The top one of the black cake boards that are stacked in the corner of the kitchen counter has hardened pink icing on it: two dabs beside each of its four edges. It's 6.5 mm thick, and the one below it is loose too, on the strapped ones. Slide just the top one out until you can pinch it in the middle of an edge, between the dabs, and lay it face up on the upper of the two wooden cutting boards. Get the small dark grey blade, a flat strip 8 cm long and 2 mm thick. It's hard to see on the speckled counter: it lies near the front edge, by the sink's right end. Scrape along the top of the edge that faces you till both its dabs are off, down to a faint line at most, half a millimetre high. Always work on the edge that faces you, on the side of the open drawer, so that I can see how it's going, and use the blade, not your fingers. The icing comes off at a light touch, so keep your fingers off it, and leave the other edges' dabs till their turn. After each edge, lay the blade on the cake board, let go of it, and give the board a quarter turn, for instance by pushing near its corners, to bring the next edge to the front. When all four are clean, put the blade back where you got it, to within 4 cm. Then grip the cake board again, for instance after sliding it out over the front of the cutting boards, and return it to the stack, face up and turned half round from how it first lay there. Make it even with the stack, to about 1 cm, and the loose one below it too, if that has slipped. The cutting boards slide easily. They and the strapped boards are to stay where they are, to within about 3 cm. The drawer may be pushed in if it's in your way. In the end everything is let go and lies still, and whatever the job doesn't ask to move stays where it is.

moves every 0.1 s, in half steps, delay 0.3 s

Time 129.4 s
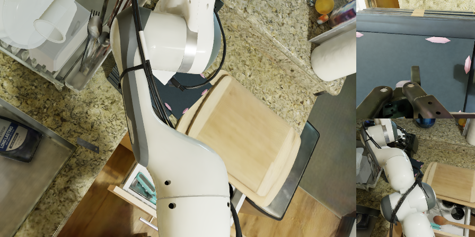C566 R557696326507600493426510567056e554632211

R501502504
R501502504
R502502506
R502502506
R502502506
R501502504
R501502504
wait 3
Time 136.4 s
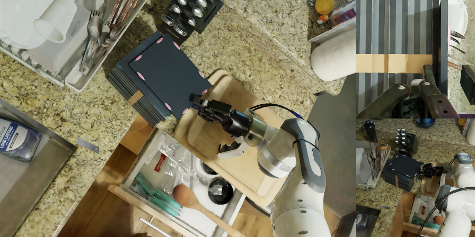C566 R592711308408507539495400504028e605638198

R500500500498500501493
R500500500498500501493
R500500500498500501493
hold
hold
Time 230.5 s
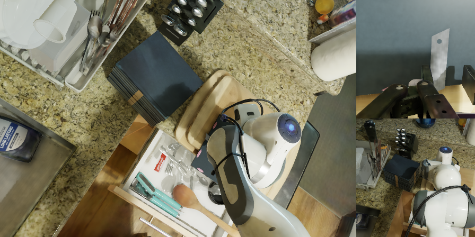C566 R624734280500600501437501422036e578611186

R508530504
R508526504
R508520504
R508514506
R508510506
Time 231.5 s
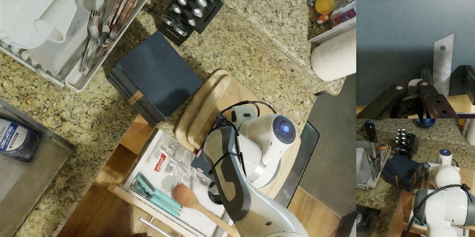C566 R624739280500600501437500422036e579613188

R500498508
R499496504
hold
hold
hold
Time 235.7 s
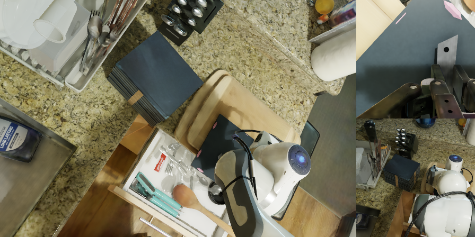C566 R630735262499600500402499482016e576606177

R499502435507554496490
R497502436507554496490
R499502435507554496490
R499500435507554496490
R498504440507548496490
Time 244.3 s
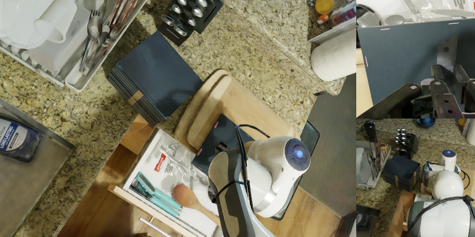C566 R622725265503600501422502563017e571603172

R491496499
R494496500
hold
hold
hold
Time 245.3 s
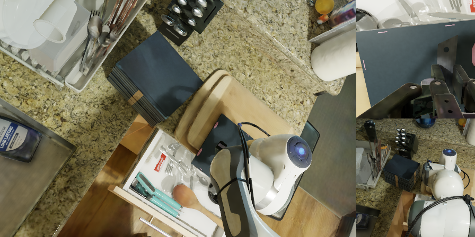C566 R622725266501600500423501564017e572605175

R616568619498502501490
R618570623
R586562595
R556550564
R526540538
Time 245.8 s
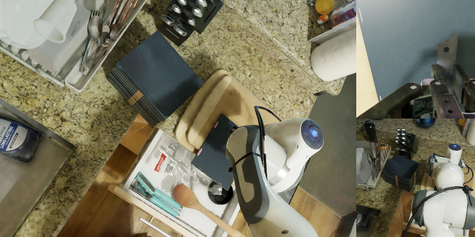C566 R638731281500600501425499567017e579613188

R511530522
R506516513
R505508509
R506504506
R506504506
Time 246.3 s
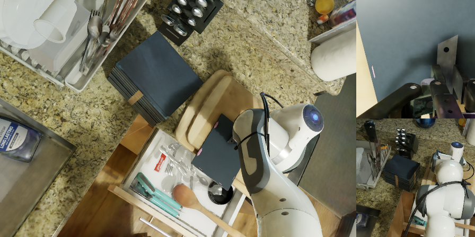C566 R644739288500600500426500567017e585623197

R504504505
R504506505
R503504503
R503504503
hold
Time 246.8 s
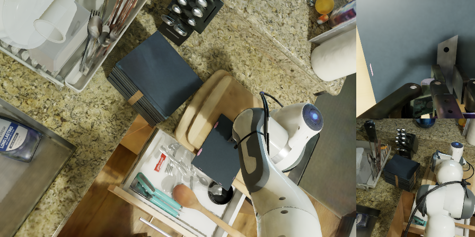C566 R645739289500600500425500566017e585623198

hold
hold
hold
hold
R501498497500502500515
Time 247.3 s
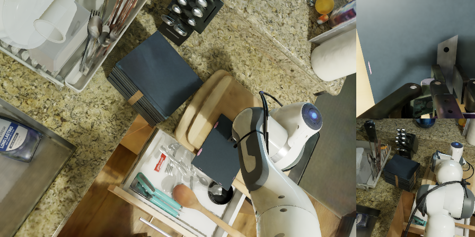C566 R645740290500600500425500566017e585624199

R501498497500502500515
R499498498500502500515
R499498498500502500506
hold
hold
hold
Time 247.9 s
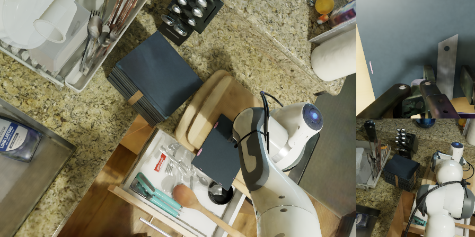C566 R645740289500600501425500566032e585624198

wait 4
R492466494509510508500
R489434491518520517500
R470430465528526523505
R455438435533526525505
R453460429527518519500
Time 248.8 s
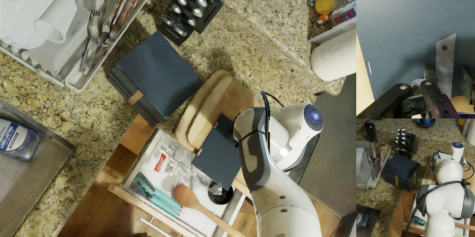C566 R645737291498600504428495569030e585622196

R444476419528516516505
R434486416529518514505
R439490425527514513500
R438490415529516512500
R437484411531518511500
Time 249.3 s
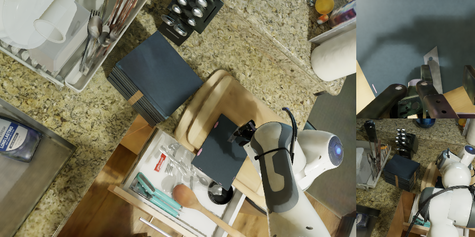C566 R640729284486597521441475577039e583614186

R447486416526516509500
R444484408526518509509
R442482407528520510509
R449484417525516507506
R447486410525518507504
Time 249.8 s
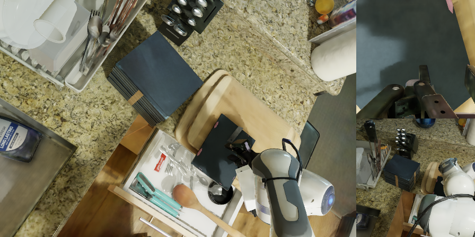C566 R629727272478588542456453577043e578605173

R446488408528520508500
R454490418523518506505
R459502423525520507500
R465510433530522509500
R473520446535526512500
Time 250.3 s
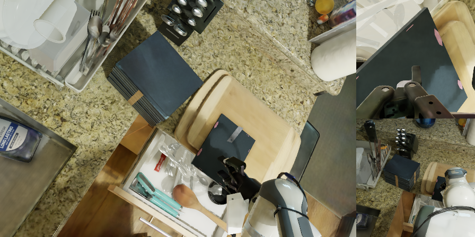C566 R621725262476577559471437572054e572600163

R483528453538528513500
R493534463538530513500
R499540471538530513500
R501550477538530513500
R504558480538530515500
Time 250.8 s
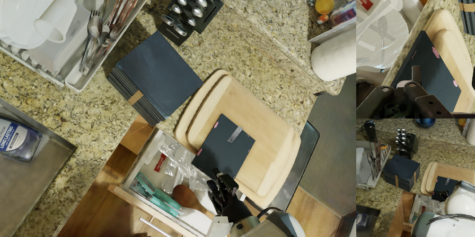C566 R615727256481560578489420559054e570599158

R505560484535534510500
R506562486530536508500
R503560491525540499500
R500554494521544493500
R497546503514536491500
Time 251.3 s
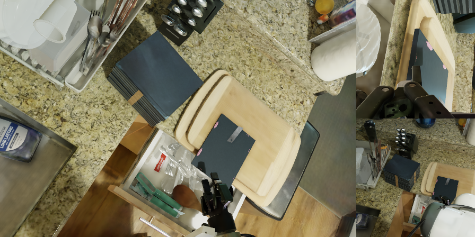C566 R616732255497532595510406533054e578602165

R490540509506526494500
R488532510501514496500
R488524510497506499500
R488520510
R491518513
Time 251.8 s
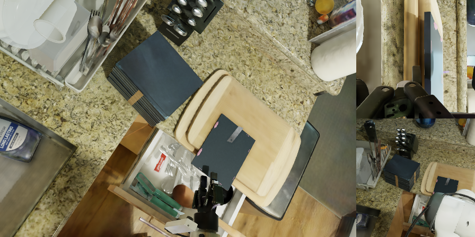C566 R619737257519520596513402518054e584607174

R490520516
R488522516494498500500
R485524513494498500500
R483526505492498500500
R484526501492496500500
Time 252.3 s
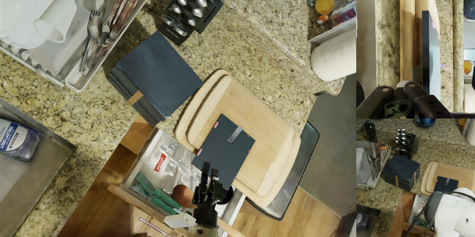C566 R620736260522518596512402516054e585608176

R482526497492496500500
R484526497492496500500
R484526495492496500500
R484524497492498502500
R489516497494498502500
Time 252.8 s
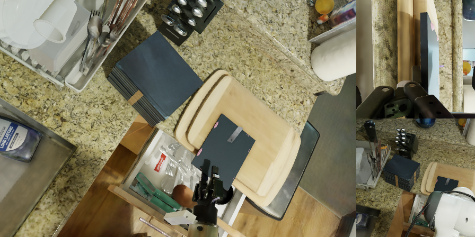C566 R620737262522518596512402515054e585609177

R495508497
hold
hold
R504498499
R502496499
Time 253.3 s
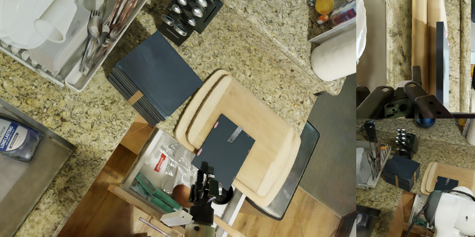C566 R617740261521521595512403519054e585609178

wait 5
R502498499500500500460
R500498500500500500460
R500498500500500500460
R498498501500500500460
R498498501500500500470
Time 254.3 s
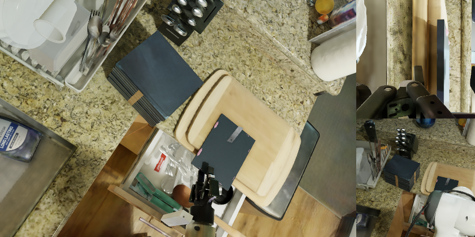C566 R618740261521521595512403519046e585609178

R500498500500500500479
R500496500500500500489
R499498498500500500490
R499502498500500500490
R499504496
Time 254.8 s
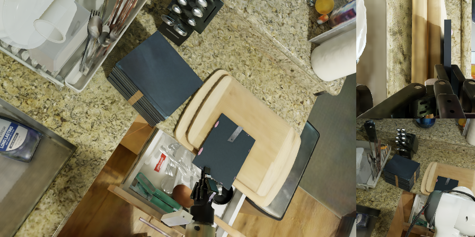C566 R618740261521521595512403519010e585609178

R499504496
R499504496
R499504496
R501468497509500495490
R503430497519498488490
R508422493519486488490
R510428486514474491491
R515442481509466495492
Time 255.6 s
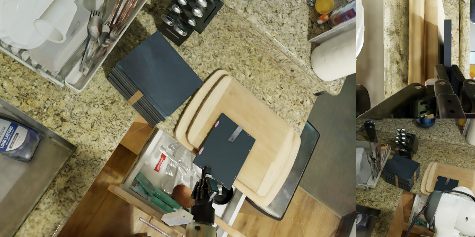C566 R618738262521520596511402518009e585609177

R521446481508464500493
R525450486509462501493
R524452490507460502493
R525460492508454504493
R527466492508450504493
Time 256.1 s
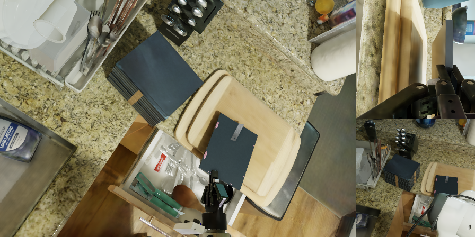C566 R620730258506515599504401515008e586607171

R531476491508446506493
R532488490506444506493
R533498492504442507493
R534504496504440507493
R533504498503440510493
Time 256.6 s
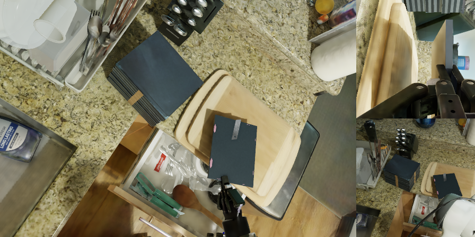C566 R625724254479515597499401515008e591608168

R533506498503438510493
R534506500503436510493
R535504499501436510493
R535504499501436510493
R535504499499434511493
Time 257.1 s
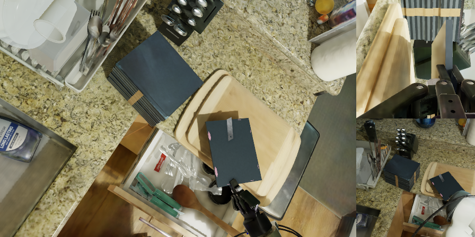C566 R632724251446515583493401513008e603617173

R534504502499436511493
R533506504499438511493
R529506506499440509493
R526506504497440509493
R524504503497444509493
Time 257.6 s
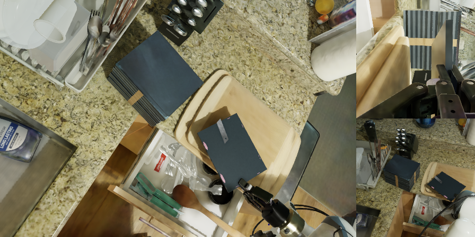C566 R639724251423515563489401510008e614630179

R522504504497446509493
R519506500496452508493
R516508499496456508493
R511512495493466504493
R506512492492474502493
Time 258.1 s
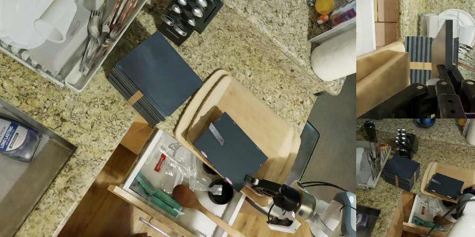C566 R644724254409514539487401507008e622646183

R502512487490480501493
R498508486490484501493
R496506487490486501493
R492506488489486499493
R492510488489488497493
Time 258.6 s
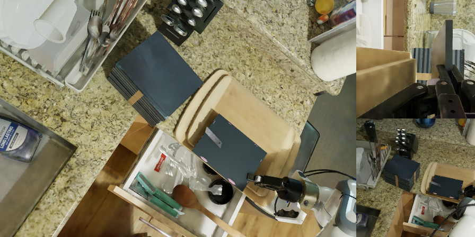C566 R647727255405517527484402507008e626658185

R490516488486488496493
R491522490485490492493
R491526492484490488493
R488526495480492483493
R484520497479492479493
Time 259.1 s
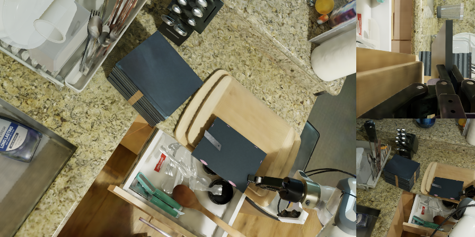C566 R648728253405521525481402510008e626659185

R482518497475492474514
R482524495469494468506
R481528493466494464513
R472516492467496468500
R468506491467496468513
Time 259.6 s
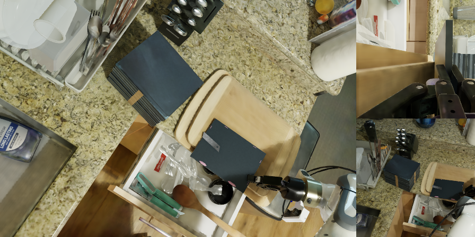C566 R650731253408533522470406516013e624656187

R467502489467498468508
R472498484466498464511
R479498479463498461505
R485494473462500459505
R491492469462500457500
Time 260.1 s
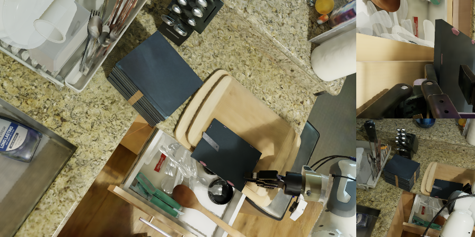C566 R650736255419556514449419530030e615645192

R487456473465500461500
R483420474465500463500
R479426479476500476500
R476448482483502486500
R477480480490502495500
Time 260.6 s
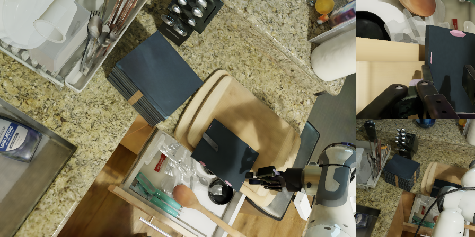C566 R653734253437578501430443543036e604634195

R481504479489502499500
R481512481490500501500
R481510485490500501500
R482504491494500500500
R489498497
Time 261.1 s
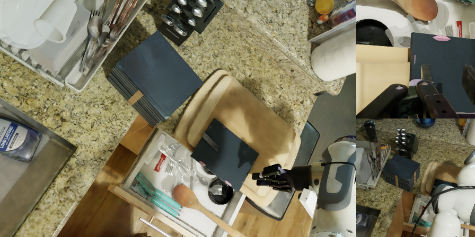C566 R652725252444583497426452547036e597626193

R493496498
R497494499
R501494497
R502496499
hold
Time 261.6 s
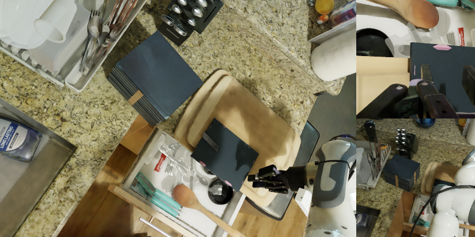C566 R650727250444583494426454548036e596626194

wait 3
R496504508504492499500e500500500
R482506522510474491500e486486496
R461508543521444481500e467468489
R434502571532412469500e443448478
R406488596542384460500e422430465
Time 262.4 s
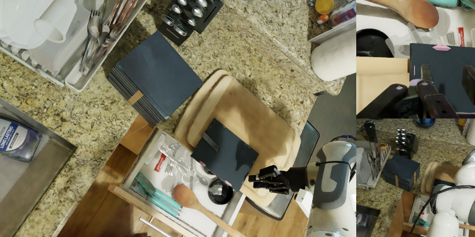C566 R650726250445583494425454547036e595625193

R381470614548364454500e407418451
R361452620550354451500e403416438
R357440611547356454500e409422430
R370440588540372460500e424434431
R407452552527406473500e447452443
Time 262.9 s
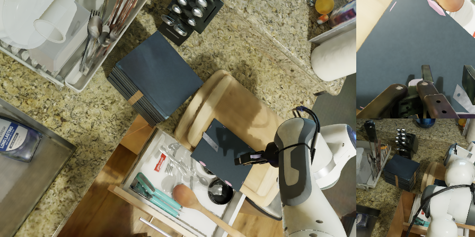C566 R638726268473595488405471486036e586618191

R456474514514444485500e474472462
R494492494506472494500
R515504487501486497500
R518508490500492500500
R515508493
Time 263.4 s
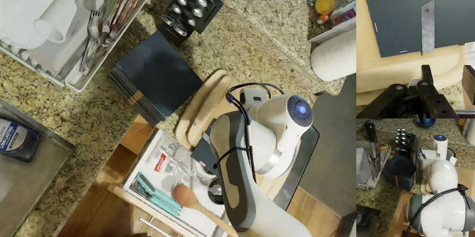C566 R615717285499600500431499427036e573608182

R513504496
R510504497
R506502500
hold
R497502503
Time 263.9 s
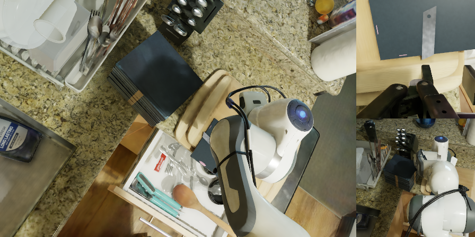C566 R617717283500600500434500425036e573607181

R497502503
R497502503
hold
hold
hold
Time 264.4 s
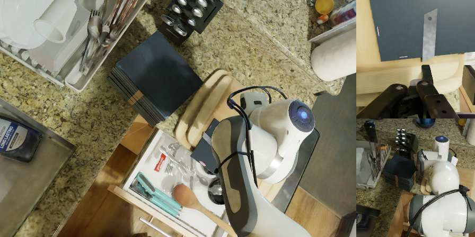C566 R617717283500600500435500424036e573607181

R508530500
R518558498
R524580497500502500500
R520570496
R516564497
R512550498
R512542498
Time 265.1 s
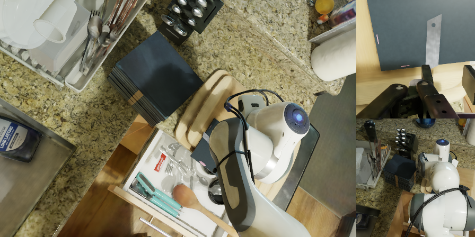C566 R619724283500600500434500425036e575609183

R510536499502502499500
R510526497
R506522498
R504520499
R502518499
